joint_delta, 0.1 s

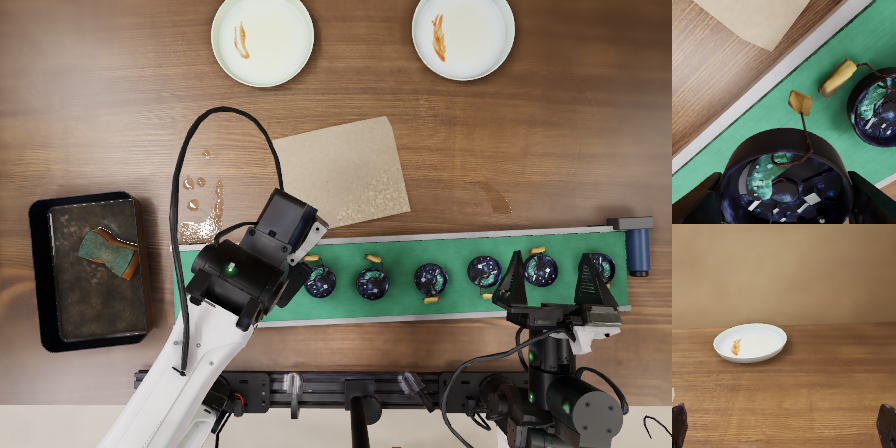R joints -8 1 0 -2 -6 1, 246 -265 185, 100 -4 -5, -4 -100 -1, 94. L joints -28 90 65 -65 -1 11, 234 125 106, 0 0 -100, -62 -79 0, 56. Camera 288 32 749, 1 0 -100, 0 -100 0

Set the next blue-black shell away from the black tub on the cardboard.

L474622652482497846490
